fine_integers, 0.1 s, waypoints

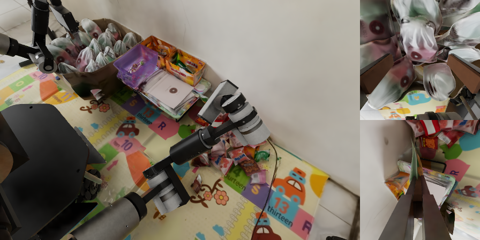R 629 -345 354, 41 43 -80, -88 -4 -47, 0. L 481 470 312, -4 -1 -100, 0 -100 1, 74. Camera 249 -546 916, 37 35 -86, 69 -72 0
62882,-34530,35424,-18970,16333,-442,0,48052,46991,31157,31326,36,-558,7400

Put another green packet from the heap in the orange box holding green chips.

67173,-23744,38299,-18948,15635,157,0,48052,46991,31157,31326,36,-558,7400
